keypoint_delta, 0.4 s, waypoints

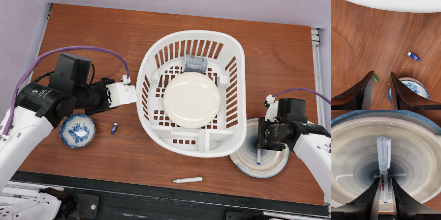R 333 751 81, 4 99 15, 99 -2 -13, 20. L -178 619 202, 41 86 30, 19 24 -95, 28. Camera 778, 0 96 26, 100 0 0

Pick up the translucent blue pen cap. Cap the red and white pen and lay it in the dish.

R496476485496495520507495520 L481518516490505498479511496
